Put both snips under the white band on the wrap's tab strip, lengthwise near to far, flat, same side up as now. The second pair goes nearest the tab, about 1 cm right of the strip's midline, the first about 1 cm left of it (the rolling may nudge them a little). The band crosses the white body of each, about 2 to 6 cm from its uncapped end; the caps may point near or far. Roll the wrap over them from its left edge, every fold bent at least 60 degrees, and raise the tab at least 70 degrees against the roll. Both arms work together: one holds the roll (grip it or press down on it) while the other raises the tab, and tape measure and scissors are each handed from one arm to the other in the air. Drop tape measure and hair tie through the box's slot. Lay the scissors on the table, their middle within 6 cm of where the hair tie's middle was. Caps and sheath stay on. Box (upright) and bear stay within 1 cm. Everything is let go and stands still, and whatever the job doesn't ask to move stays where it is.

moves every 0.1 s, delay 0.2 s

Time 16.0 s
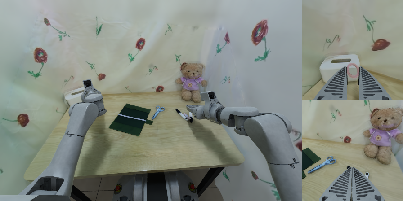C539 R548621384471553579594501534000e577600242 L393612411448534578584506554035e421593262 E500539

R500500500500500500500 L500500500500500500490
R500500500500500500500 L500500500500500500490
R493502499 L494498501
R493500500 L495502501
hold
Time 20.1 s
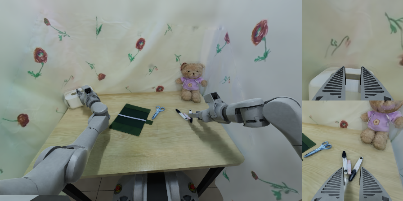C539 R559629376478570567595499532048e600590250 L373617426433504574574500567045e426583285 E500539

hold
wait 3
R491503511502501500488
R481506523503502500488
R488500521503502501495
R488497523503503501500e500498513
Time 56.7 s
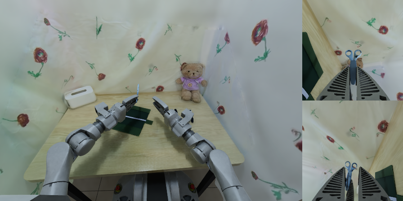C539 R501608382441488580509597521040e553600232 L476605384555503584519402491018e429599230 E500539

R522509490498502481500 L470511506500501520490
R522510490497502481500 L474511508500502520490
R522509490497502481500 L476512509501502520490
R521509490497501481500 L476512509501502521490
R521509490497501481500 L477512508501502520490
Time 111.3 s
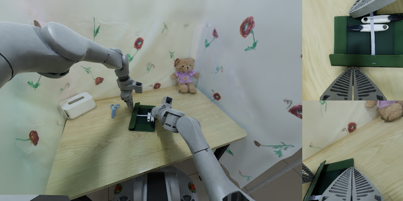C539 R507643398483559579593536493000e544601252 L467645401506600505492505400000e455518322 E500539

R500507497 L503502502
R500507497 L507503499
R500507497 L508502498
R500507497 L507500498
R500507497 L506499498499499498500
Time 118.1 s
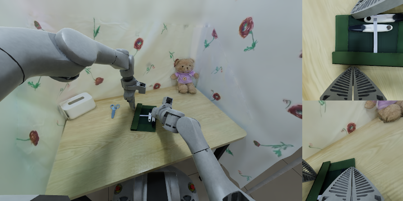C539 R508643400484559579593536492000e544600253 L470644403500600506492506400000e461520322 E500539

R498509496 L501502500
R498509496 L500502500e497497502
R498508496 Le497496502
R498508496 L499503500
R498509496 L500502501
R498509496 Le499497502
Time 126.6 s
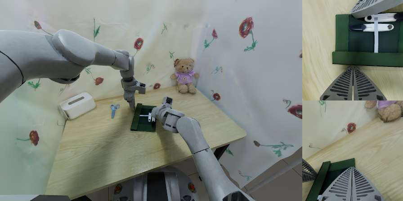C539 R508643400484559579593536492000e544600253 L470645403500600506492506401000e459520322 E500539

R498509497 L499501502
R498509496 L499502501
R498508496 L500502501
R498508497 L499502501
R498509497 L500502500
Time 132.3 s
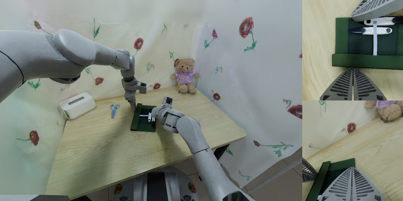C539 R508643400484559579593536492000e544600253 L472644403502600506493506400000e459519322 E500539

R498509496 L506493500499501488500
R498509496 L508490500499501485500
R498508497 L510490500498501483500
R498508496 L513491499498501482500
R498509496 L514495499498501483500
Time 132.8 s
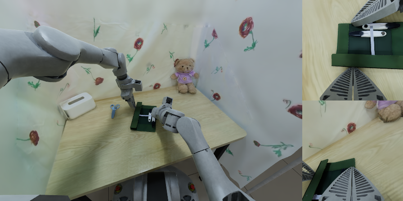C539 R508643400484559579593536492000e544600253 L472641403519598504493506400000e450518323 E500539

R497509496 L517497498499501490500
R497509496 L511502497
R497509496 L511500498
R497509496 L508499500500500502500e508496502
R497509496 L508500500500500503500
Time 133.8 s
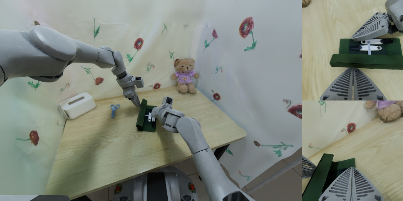C539 R509643400484559579593536492000e544600253 L482637402530595503493505400000e448517323 E500539

R497509496 L503501500
R497509496 L501502501
R497509496 L500502501
R497509496 L500502501
R497509496 L500502500
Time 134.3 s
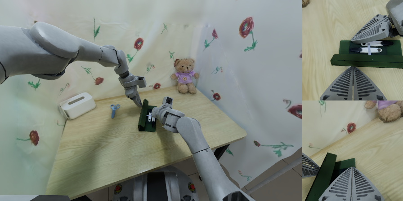C539 R509643400484559579593536492000e544600253 L484637401528596503493505400000e450516323 E500539

R497509496 L500502500
R497509496 L500502500
R497509496 L500502500
R497509496 L500502500
R497509496 L500502500
R497509496 L500502500
R497508496
R497509496
R497509496
R497509496
R497509496
R497509496
R497509496
R497509496
R497509496
R497509496
R497509496
R497509496
R497509496
R497509496
R497509496 L504501501500500501500
R497509496 L508500501
R497509496 L503493502500500505500
R497509496 L495487502501500508500
R497509496 L497480502501500510500
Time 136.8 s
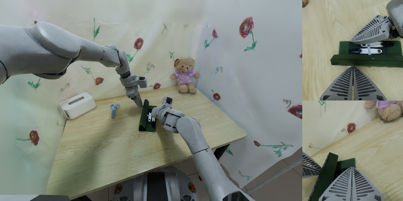C539 R509643400484559579593536492000e544600253 L485637401526596503492505400000e452515323 E500539

R497509496 L500476503501500512500
R497509496 L513485501501500509500
R497508496 L524496500501500505500
R497508496 L521505499
R497509496 L514510499500500502500
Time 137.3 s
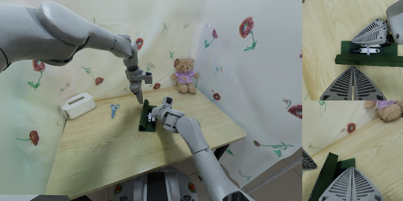C539 R508643400484559579593536492000e544600253 L486629401511599505492506400000e459508321 E500539

R497509496 L509511499
R497509496 L508510499
R497509496 L504507500
R497508496 L503504500
R497509496 L496496501499500498500
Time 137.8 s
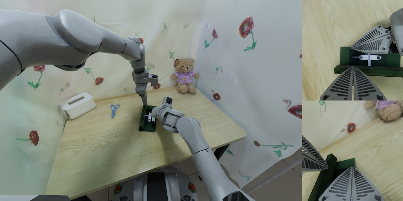C539 R508643400484559579593536492000e544600253 L492632401509599505492506401000e465511320 E500539

R497509496 L489490502499500496500
R497509496 L485492503499500496500
R497509496 L487497503500500496500
R498509496 L490500502
R497509496 L491500502499500498500
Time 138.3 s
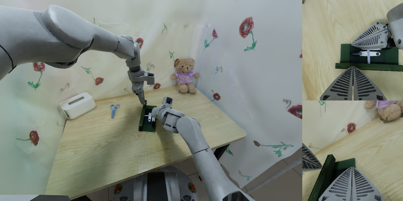C539 R508643400484559579593536492000e544600253 L488630401513599504492506401000e460509321 E500539

R497509496 L493500502
R498508496 L492502501500499499500
R498509496 L493502501
R497509496 L494501502500500499500
R497509496 L494501502
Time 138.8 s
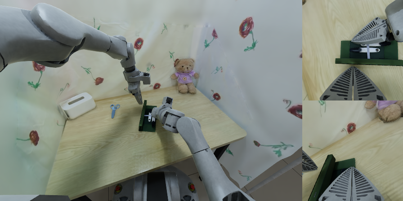C539 R508643400484559579593536492000e544600253 L484630401516599504492506401000e456509322 E500539

R498509496 L494501502499500499500
R497508496 L497501502
R497509496 L499502501
R498509496
R498509496
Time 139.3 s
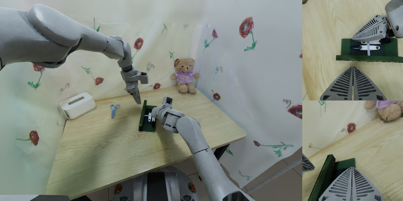C539 R508643400484559579593536492000e544600253 L482630402517598504492505400000e454510322 E500539

R497509496
R497509496
R498509496
R498509496
R497509496
R497509496
R498508496
R498508496
R497509496
R497509496
R498509496
R498509496
R497509496
R497508496
R498509496
R498509496
R497509496
R497509496
R498509496
R498509496
R497509496
R497508496 L497513501
R498509496 L494525502500501500500
R498509496 L500524502500501499500
R497509496 L507518500500501498500
R497509496 L511505500500501497500
R498509496 L513495501500500497500
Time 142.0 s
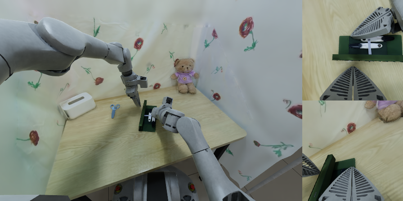C539 R508643400484559579593536492000e544600253 L481637402518598503491505401000e455514322 E500539

R498508496 L514491501500500496500
R497508496 L513490501500500495500
R497509496 L513491502499500493500
R498509496 L514491502499500492500
R498509496 L513495501499500493500
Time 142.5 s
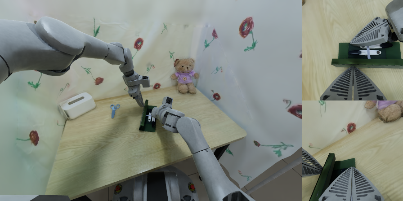C539 R508643400484559579593536492000e544600253 L487635401524597503490505401000e454514322 E500539

R498509496 L514496500499500494500
R497509496 L516498495499500494500
R497509496 L516498491499500493500
R509502495 L516499489500500492500
R520495494 L515499490500500492500
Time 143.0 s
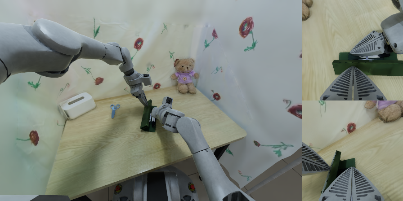C539 R508643400484559579593536492000e545600253 L494633399534594501490505401000e451514323 E500539

R530493491 L511500492499500492500
R531494488499498500500 L508502494499500492500
R533497485e525506491 L506505494499500493500
R519499490 L504504495499500496500
R509501481500499500520 L501504498500499497500
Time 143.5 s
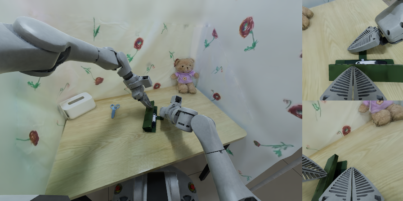C539 R518640397482560578593536494000e549602252 L498633395546589500491505401000e443513323 E500539

R504499469500498501520 L501505500
R504500464499497500515 L499505501
R502502473 L499504501499500499500
R501502477 L500502502
R500501478 L500502502
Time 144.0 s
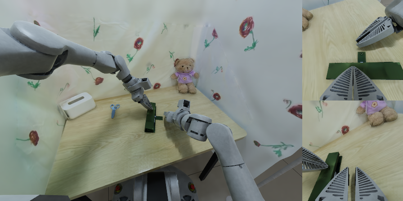C539 R524638386480560578593536497019e556603243 L499635394549587500491505401000e440515323 E500539

R500502480499499501500
R499502483
R499501486
R498501489
R498502491
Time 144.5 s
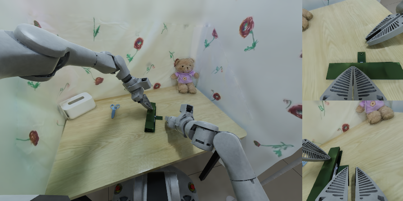C539 R524638377479560577593536498019e558603235 L499635394549587500491505401000e441516323 E500539

R499501492500499500500
R499500493
R499500494
R499500495
R499500496
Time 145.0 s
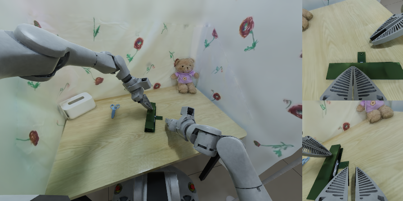C539 R524638373478560577593536498019e559602231 L499635394549587500491505401000e441516323 E500539

R499500498
hold
hold
hold
hold
hold
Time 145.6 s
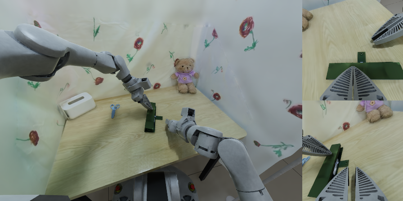C539 R524638372478560577593536498019e559602229 L499635394549587500491505401000e441516323 E500539

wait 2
L510495496500499501540
L520490492499499503540
L526492485498499505529
L529497483498498507507
L522499486499499506500
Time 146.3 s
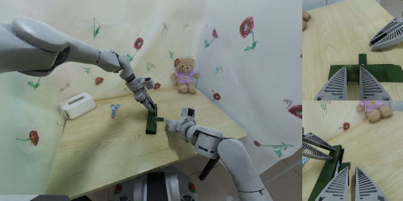C539 R524638372478560577593536498019e560602229 L504634391547588499492503400037e443513323 E500539

L516506491500500506500
L513512494499499506500
L512513494499499505500
L507513498500500504500
L504513501
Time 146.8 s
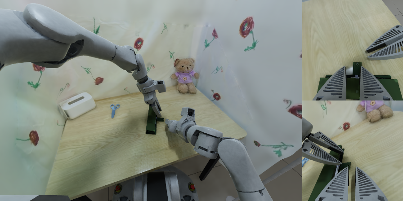C539 R524638372478560577593536499019e560602229 L513637385536593498493500400041e452509323 E500539

L501512501500499502500
L499511501500499503500
L498509502
L498508502
L498507503501500502500
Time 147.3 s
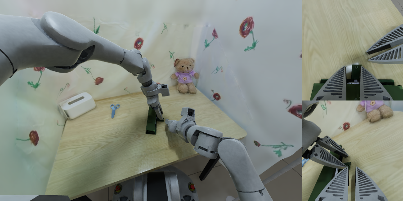C539 R524638372478560577593536499019e560602229 L515642385532595497493500400041e457512323 E500539

L499505503
L498505502
L497506503
L497506503
L497506502
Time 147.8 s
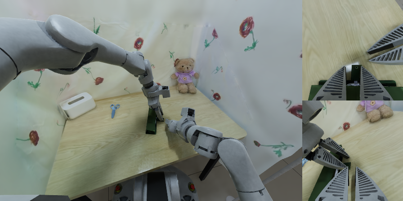C539 R524638372478560577593536499019e560602229 L515644385531595498493500400041e459513323 E500539

L497505502
L497505502
L497505502
L497505502
L497505502
L497505502
L497505502
L497500502
L498495501
L500497498
L502498497
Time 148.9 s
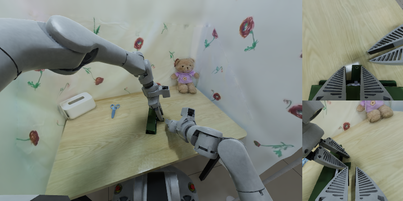C539 R524638372478560577593536499019e560602229 L515643385531595498493500400042e459513323 E500539

L503499496
L502500498
L502502499
L502503499
L502502499
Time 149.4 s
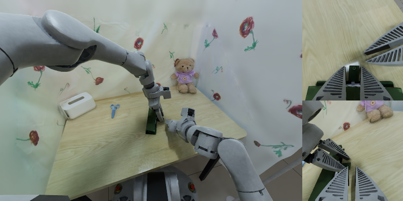C539 R524638372478560577593536499019e560602229 L516644382530595498493500400042e458511323 E500539

L501503499
L501504500
L501504500
L501504500
L501504500
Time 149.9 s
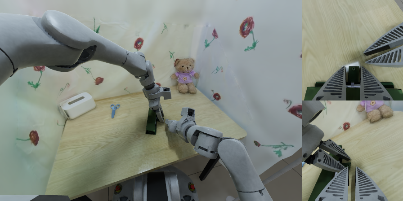C539 R524638372478560577593536499019e560602229 L516644382530595498493500400042e458511323 E500539

L500503500
L500503500
L500504500
L500504500
L500503500
L501503499
L501502498
L501502498499499500482
L501503498499499499482
L500500500500500500500
L500500500500500500504
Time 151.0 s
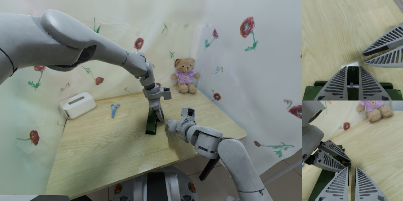C539 R524638372478560577593536499019e560602229 L517644381530595498493500400031e458511323 E500539

hold
hold
hold
hold
L499500502500500500493
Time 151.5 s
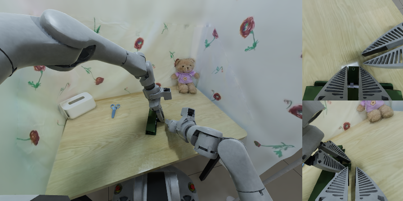C539 R524638372478560577593536499019e560602229 L517644380530595497493500400031e457511323 E500539

L499500502500500500493
L500500502500500500495
L500501502500500500495
L500501501500500500495
L499501500500500500505
hold
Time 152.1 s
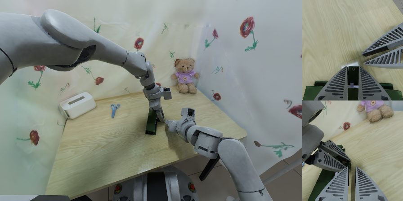C539 R524638372478560577593536499019e560602229 L517644381530595498493500400030e457511323 E500539

hold
hold
L500498501499500492500
L499495501499500484500
L497495501498499481500
L497495500498499480500
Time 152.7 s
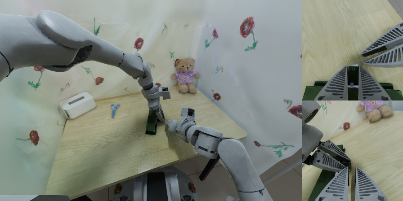C539 R524638372478560577593536499019e560602229 L517643381537593497492500400030e453512323 E500539

L496496499497500480500
L494497500497500481500
L495501501499499489500
L497503499499499497500
hold
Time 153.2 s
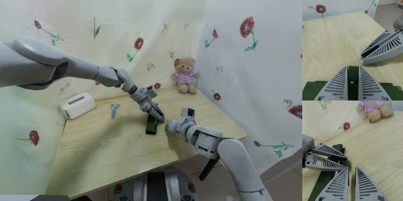C539 R524638372478560577593536499019e560602229 L516640381565576495492500400030e437521323 E500539

hold
hold
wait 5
L501501501500500500514
L501501501500500500513
L500501500500500500509
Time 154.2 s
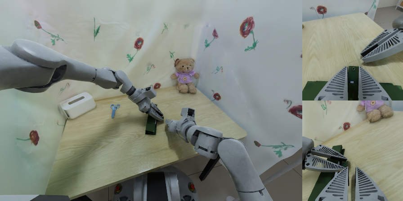C539 R524638372478560577593536499019e560602229 L515640381566575495493500400032e435523323 E500539

hold
hold
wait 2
L499487501
L498474501
R497496510500501500500 L486475510502500505460
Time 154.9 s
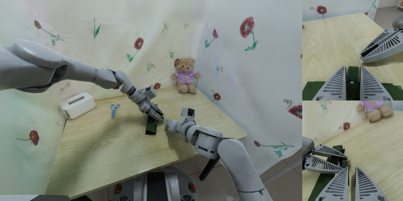C539 R524638372478560577593536499019e559602230 L516640381566575495493499400041e435522323 E500539

R495491518500503500500 L476484515504500509460
R495492514 L482492511503500507480
R494498510 L484496510503500506500
R492503508 L481501510503500507500
R493503508 L483500510503500507500
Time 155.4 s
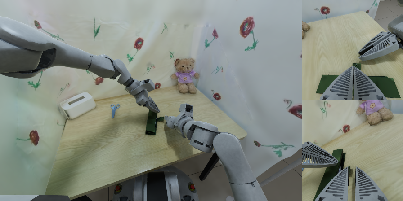C539 R523635376480560578593536496019e556603234 L509631384559580497493502400000e433512322 E500539

R496502508 L486500508502500506500
R498501506 L491500506501500504500
R500500504 L493504504
R501500503 L493507503501501502500
R502500502 L494509501
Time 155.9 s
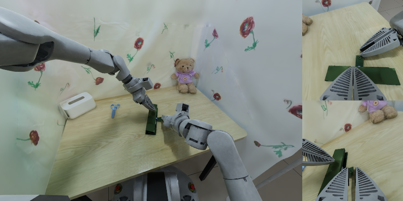C539 R519636378479560577593537496019e555603236 L503631388553585500494505400000e434509322 E500539

R502500502 L496508501500501502500
R501500502 L496508501
L496506500
L496507500
L498507500
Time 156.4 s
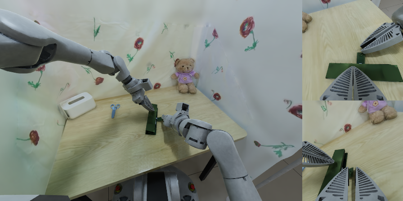C539 R520636379480560577593536496019e554603236 L501633389551586501493505400000e435510322 E500539

L499506499
L499504499
L498503499
L498502500
hold
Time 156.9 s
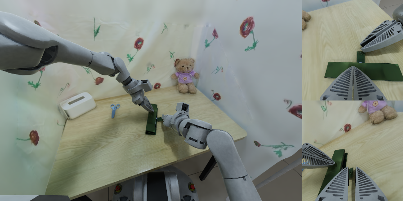C539 R520636379480560577593536496019e554603236 L501635389551586501493505400000e435511322 E500539

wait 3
R500504500 L500502499
R500506500 L500502499
R498507499 L499502499
R498506499 L499503499
R498507499 L499502499
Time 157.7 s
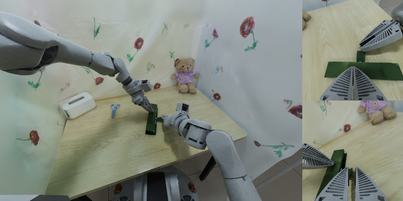C539 R520637379480560578593536496019e555603236 L501635389550586501492505400000e435511322 E500539

R498507499 L499502499
R498506498 L499502499
R498504498 L499502499
R498503498 L499502499
R498503498 L499502499
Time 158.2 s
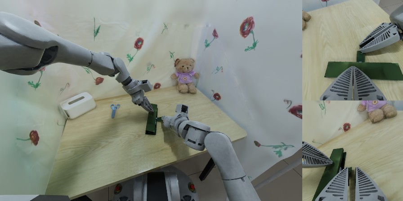C539 R520639380480560578593536496019e555603236 L501635389550586501492505400000e435511322 E500539

R498503498 L499502499
R499502499 L499502499
L499502499
L499502499
L499502499
R495503501 L499502499
R491505502 L499502499
R492500503 L499502499
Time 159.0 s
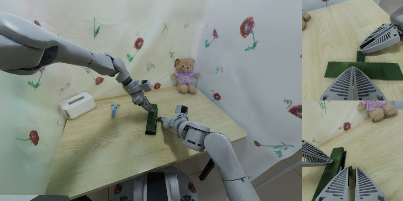C539 R519640379480560577593536496019e555603236 L501635389550586501492505400000e435511322 E500539

R495494504 L499502499
R496492503 L499502499
R495490502 L499502499
R494489502 L499502499
R492488501 L499502499
